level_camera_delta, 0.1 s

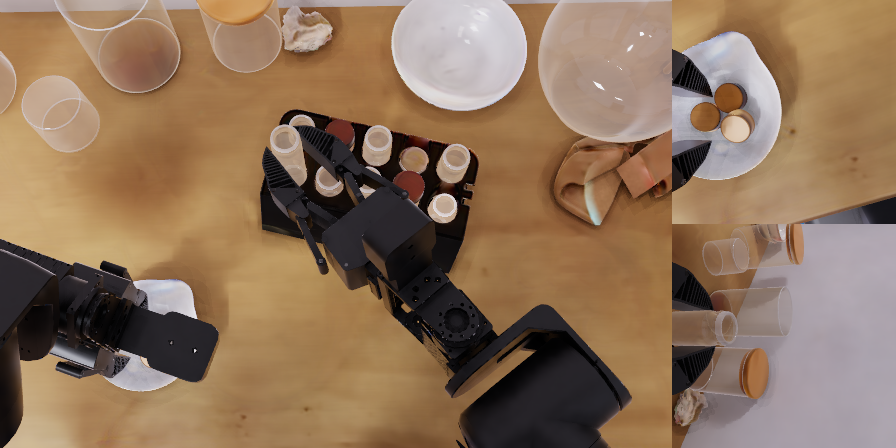R -46 707 253, -63 17 75, 77 0 64, 28. L -219 817 94, -1 100 -1, -33 -1 -94, 37. Camera 858, 0 97 25, 100 0 0

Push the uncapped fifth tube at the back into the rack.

R500500500500500500472 L513470511500500500501
